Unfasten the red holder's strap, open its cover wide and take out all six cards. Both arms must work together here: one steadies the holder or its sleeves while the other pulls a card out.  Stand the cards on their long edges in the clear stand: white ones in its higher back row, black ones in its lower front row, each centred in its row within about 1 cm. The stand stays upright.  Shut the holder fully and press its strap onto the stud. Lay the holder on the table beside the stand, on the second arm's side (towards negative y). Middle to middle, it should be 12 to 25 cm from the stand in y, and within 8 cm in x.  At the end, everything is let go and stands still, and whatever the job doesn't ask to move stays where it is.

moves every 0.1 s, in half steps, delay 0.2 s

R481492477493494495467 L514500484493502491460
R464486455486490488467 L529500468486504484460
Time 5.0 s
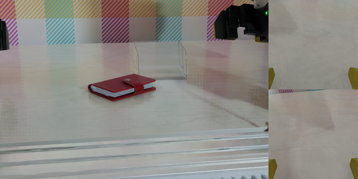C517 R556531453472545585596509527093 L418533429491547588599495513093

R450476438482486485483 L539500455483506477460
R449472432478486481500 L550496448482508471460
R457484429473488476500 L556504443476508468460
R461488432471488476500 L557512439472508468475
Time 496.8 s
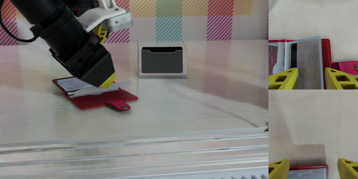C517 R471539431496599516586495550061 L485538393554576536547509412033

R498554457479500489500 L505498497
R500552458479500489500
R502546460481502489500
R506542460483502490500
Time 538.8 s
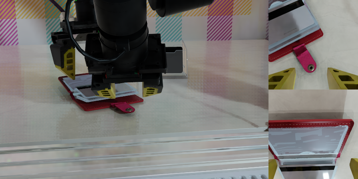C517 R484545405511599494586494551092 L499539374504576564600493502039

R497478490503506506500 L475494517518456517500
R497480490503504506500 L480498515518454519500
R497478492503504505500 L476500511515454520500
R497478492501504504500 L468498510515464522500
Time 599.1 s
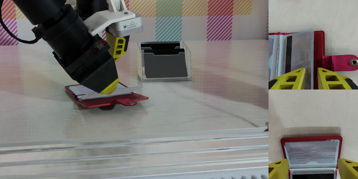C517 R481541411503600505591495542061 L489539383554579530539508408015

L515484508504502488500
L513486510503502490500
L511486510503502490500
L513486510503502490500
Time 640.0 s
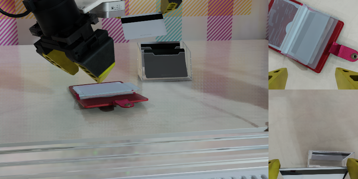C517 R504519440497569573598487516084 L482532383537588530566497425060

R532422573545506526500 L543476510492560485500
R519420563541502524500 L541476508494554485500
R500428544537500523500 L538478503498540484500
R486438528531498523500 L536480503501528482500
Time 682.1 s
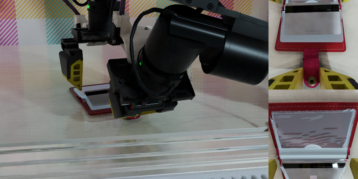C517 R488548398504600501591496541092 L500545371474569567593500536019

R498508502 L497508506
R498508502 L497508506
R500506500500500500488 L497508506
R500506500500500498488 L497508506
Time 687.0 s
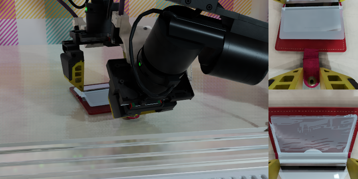C517 R487548400505600501591495542084 L499545372474569568593500536019

R497494504 L498508502
L498506502
L498506502
L498506502
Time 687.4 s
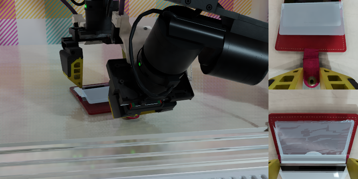C517 R487547402504600502591495542084 L499545372474569568593500536019

L498508502
R500498498500500502514 L498506502
R498498498500500502508 L498506502
L498506502
L498506502
L498506502
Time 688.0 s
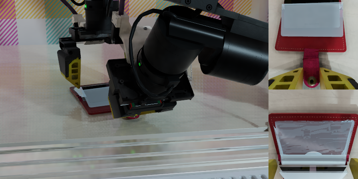C517 R487547402504600502591495542092 L499545372474569568593500536019

L498506502
R500500498 L498508502
R501502496 L498506502
R501504496 L498506502
R503506494 L500506502
R503506494498500500489 L500506502
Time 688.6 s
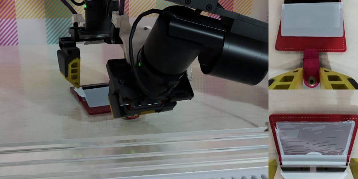C517 R486547402504600502591496542092 L499545372474569568593500536019

R503504494498500500489 L498506502
R503502496498500500493 L498506502
R503502494 L500506502
R503502494 L498506502
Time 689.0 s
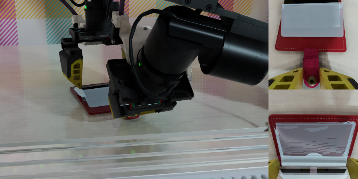C517 R486548402504600502591496542084 L499545372474569568593500536019

R503502494 L498506502
R503502496498500500506 L500506502
R503502496 L500506502
L498506502
L498506502
L498506502
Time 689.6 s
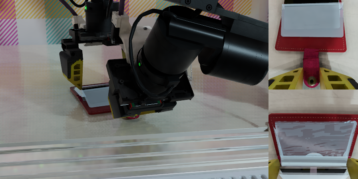C517 R487548401504600501591496542084 L499545372474569568593500536019

L498506502
L500506502
L500506502
L500506502
L500506502
R499496506 L500506502
R496494512 L500506502
R494494515 L500506502
R491492521 L500506502
R488490529 L500506502
R485490534 L500506502
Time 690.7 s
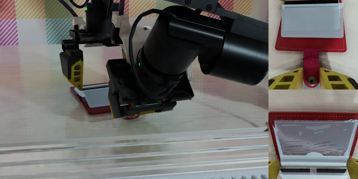C517 R486548401504600501591496542084 L499545372474569568593500536019

R483496538 L500506502
R483502538 L500506498
R483504538 L502506498
R483504536 L503506496
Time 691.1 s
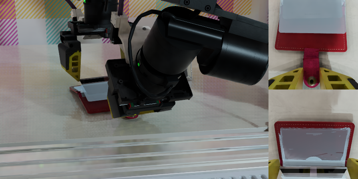C517 R485545406503600502591497542084 L499545372473568568593500537019

R486506526 L503506496
R493506523 L503506496
R497508522497500494500 L503506496
R497508524497500494500 L503506496
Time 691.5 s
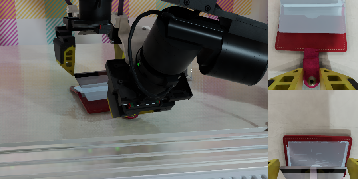C517 R482544410501600503591498542084 L499545372473568568593500537019

R499510520497500494500 L503506496
R502512516497500494500 L503506496
R504512517497500492500 L503506496
R501514518497500492500 L503506496
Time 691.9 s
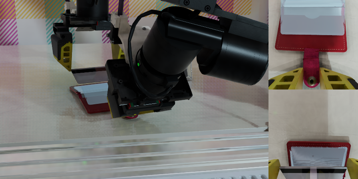C517 R480543413500600503591498542084 L499545372473568568593500537019

R504516517497500492500 L503506496
R507516511495500491500 L503506496
R509516507495500491500 L503506496
R509516505497500492500 L503506496
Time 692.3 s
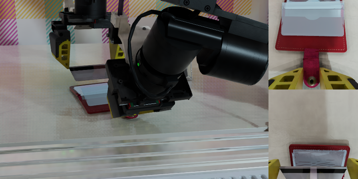C517 R479543415500600503591499542084 L499545372473568568593500537019

R507518505497500492500 L503506496
R507518505497500494500 L503506496
R507516505497500494500 L503506496
R508508503 L503506496
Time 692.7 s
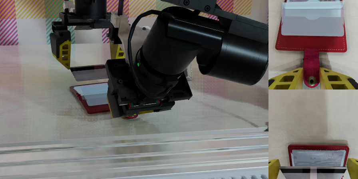C517 R479544415502600502591498542084 L499545372473568568593500537019

R504502503 L503506496
L503506496
L503506496
L503506496
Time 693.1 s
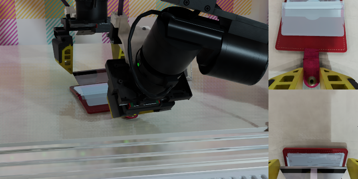C517 R480545415504600501591496542084 L499545372473568568593500537019

R498482500 L503506496
R498466500 L503506496
R498446502506500503500 L503506496
R502436498512500504500 L503506496
R514432512523504507500 L503506496
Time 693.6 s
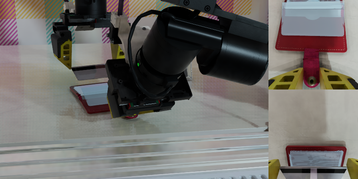C517 R479541416502600502591497542084 L499545372473568568593500537019

R518418529535508513500 L503506496
R520404545546512519500 L503506496
R508400556553514526500 L503506496
R506408561555518528500 L503506496
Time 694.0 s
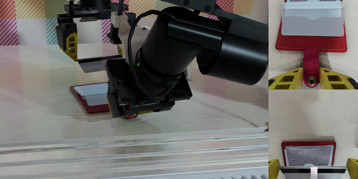C517 R484536418504599510591492541084 L499545372473568568593500537019

R507414566555520528500 L503506496
R506416570557520528500 L503506496
R506412574556522530500 L503506496
R514414571556520530500 L503506496
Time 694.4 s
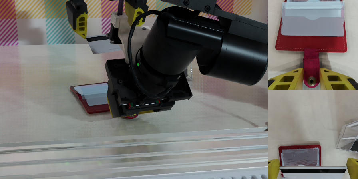C517 R487527424499595530593490535084 L499545372473568568593500537019

R521418566554520530500 L503506496
R528424562555520528500 L503506496
R526424562555518528500 L503506496
R526424562555518528500 L503506496
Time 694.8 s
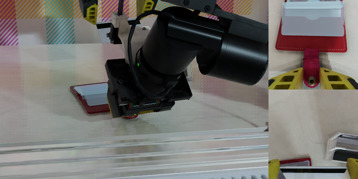C517 R492521431496588548595489528084 L499545372473568568593500537019

R528420562555516526500 L503506496
R528418562557516526500 L503506496
R530414563557514526500 L503506496
R538426562553512526500 L503506496
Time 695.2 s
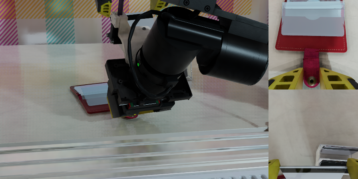C517 R498518437496579561597489520084 L499545372473568568593500537019

R547436565549510523500 L503506496
R550444564545510523500 L503506496
R542446558541508522500 L503506496
R530442549539504522500 L503506496
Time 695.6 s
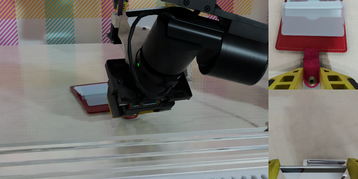C517 R508517445497567574598489513084 L499545372473568568593500537019

R512448532533502521500 L503506496
R499454518529500520500 L503506496
R491460509526500520500 L503506496
R493458507524502517500 L503506496
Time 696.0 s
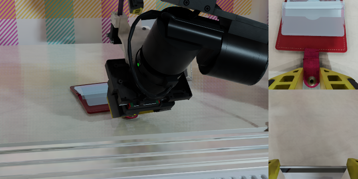C517 R513518449497562578599489512084 L499545372473568568593500537019

R491458507522502517500 L503506496
R493460505520502517500 L503506496
R495466503520502517500 L503506496
R496472501518504515500 L503506496
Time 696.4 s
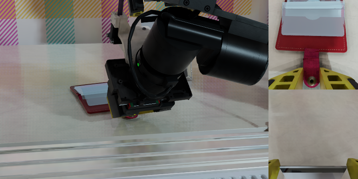C517 R513519450496560580599490512084 L499545372473568568593500537019

R496472501518504517500 L503506496
R494466503518504517500 L503506496
R492464503518502517500 L503506496
R491462505518502517500 L503506496
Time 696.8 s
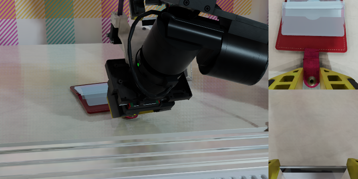C517 R514521449497560580599490511084 L499545372473568568593500537019

R491460505518502517500 L503506496
R491460505516502514500 L503506496
R492460503516502514500 L503506496
R492460503514502514500 L503506496
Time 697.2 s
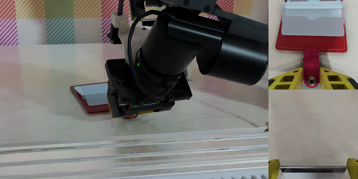C517 R513521449496559581599491511084 L499545372473568568593500537019

R489462505514502514500 L503506496
R489472507510502512500 L503506496
R493486505505502507500 L503506496
L503506496
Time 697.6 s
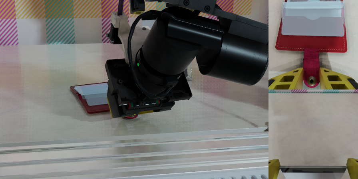C517 R513517450494554584599494510084 L499545372473568568593500537019

L503506496
L503506496
L503506496
L503506496
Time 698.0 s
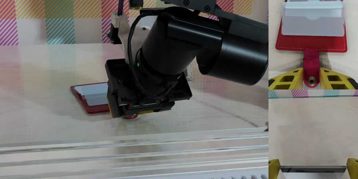C517 R512515450494553585599496510084 L499545372473568568593500537019

L503506496
L503506496
L503506496
L503506496
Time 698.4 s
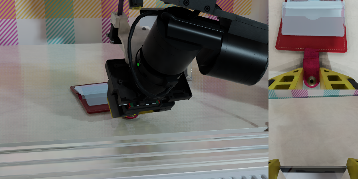C517 R512515450494553585600497509084 L499545372473568568593500537019

L503506496
L503506496
L503506496
R503518492 L503506496
R504532486 L503506496
R506546483 L503506496
R504550484 L503506496
R504548488 L503506496
R501546492 L503506496
R501540496 L503506496
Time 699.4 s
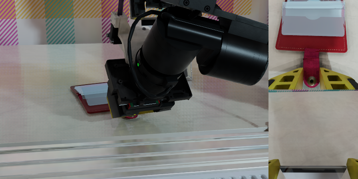C517 R513521447493554584599496510084 L499545372473568568593500537019

R501540496 L503506496
R503538496 L503506496
R503540494 L503506496
R505540495 L503506496
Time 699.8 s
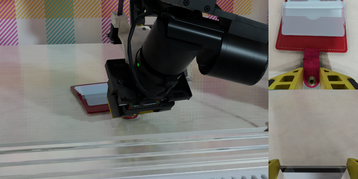C517 R513524446493553585599497510084 L499545372473568568593500537019

R505538497 L503506496
R505536497 L503506496
R505536495 L503506496
R505536495 L503506496
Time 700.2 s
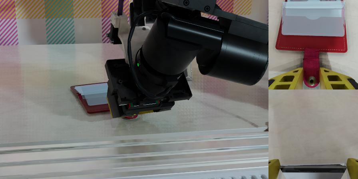C517 R513528445493553585599497510084 L499545372473568568593500537019

R505530495 L503506496
R504526499 L503506496
R506524499 L503506496
R506524499 L503506496
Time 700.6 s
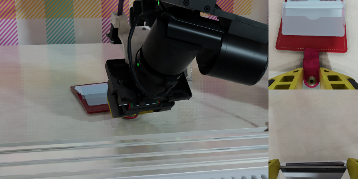C517 R513529444492553585599498510084 L499545372473568568593500537019

R506524499 L503506496
R506526497 L503506496
R506522497 L503506496
R504512499 L503506496
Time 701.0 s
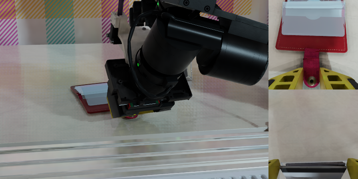C517 R513530444493552585599497510084 L499545372473568568593500537019

L503506496
L503506496
L503506496
L503506496
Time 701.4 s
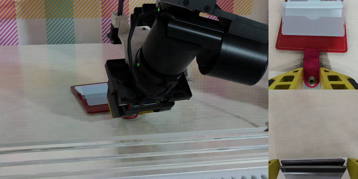C517 R513532444494553585599496510084 L499545372473568568593500537019

L503506496
R500502500500500500514 L503506496
R500500500500500500510 L503506496
R500500500500500500507 L503506496
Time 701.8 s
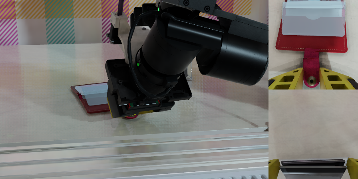C517 R513532444494553585599496510087 L499545372473568568593500537019

L503506496
L503506496
L503506496
L503506496
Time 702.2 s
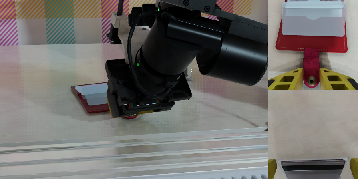C517 R513532444494553585599496509092 L499545372473568568593500537019

L503506496
R500482498 L503506496
R500464498 L503506496
R500454502495488495488 L503506496
R497444506491476493488 L503506496
R493436509487466490493 L503506496
R490436511485460490500 L503506496
R489442509482454487500 L503506496
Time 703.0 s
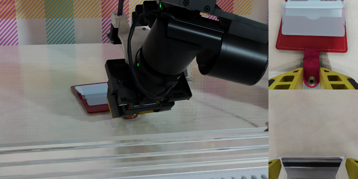C517 R514529444491556582599494515081 L499545372473568568593500537019

R488446502480452485500 L503506496
R486448500480450485500 L503506496
R486446496482448487500 L503506496
R487456490480446487481 L503506496
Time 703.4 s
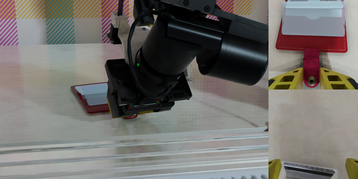C517 R514524446484562576595490529081 L499545372473568568593500537019

R490466486480446487481 L503506496
R488472482480444487490 L503506496
R489478480479444489500 L503506496
R489482480477444489500 L503506496
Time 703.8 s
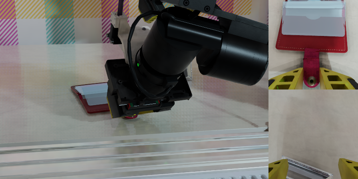C517 R513522447474572565586486550063 L499545372473568568593500537019

R489488480477444489500 L503506496
R489496478476444486500 L503506496
R491504475474444486500 L503506496
R494504473472444486500 L503506496
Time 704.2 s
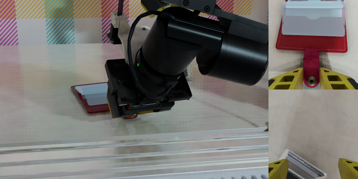C517 R512520446467578553572485567063 L499545372473568568593500537019

R496500473473444488500 L503506496
R498498473473444488500 L503506496
R498496469471444488500 L503506496
R498498467471444488500 L503506496
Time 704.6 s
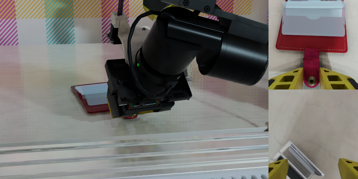C517 R511521446465585539557486581063 L499545372473568568593500537019

R501498466469446490500 L503506496
R503498462469446490500 L503506496
R505498462467448489500 L503506496
R506508460467448489500 L503506496
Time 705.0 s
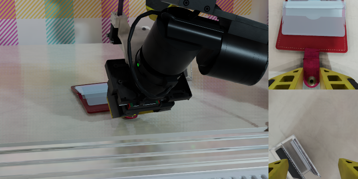C517 R511522445466591524537489592063 L499545372473568568593500537019

R506516456467450489500 L503506496
R508522455467452491500 L503506496
R508520457467458493500 L503506496
R506512460470464496500 L503506496
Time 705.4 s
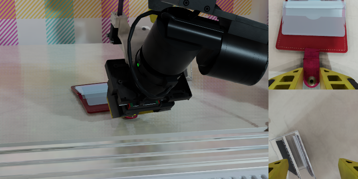C517 R510526445471596508513496599063 L499545372473568568593500537019

R505500462474474500500 L503506496
R505498462476476501500 L503506496
R505498464476476501500 L503506496
R503502466474476500500 L503506496
